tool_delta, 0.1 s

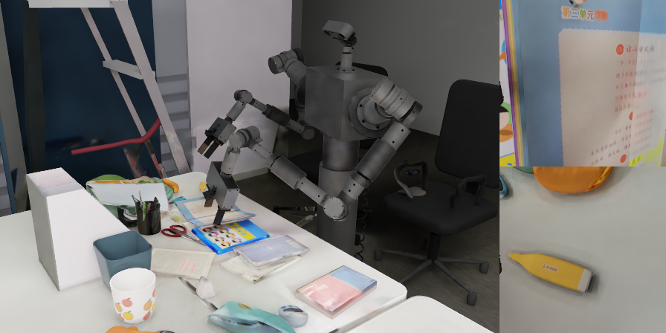R -192 708 2111, -60 73 -32, -38 10 92, 78. L -124 756 1621, -28 93 24, -39 -34 86, 78. Camera 846, 0 34 94, 100 0 0

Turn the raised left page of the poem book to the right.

R504488503502498501500 L499502506500500500500
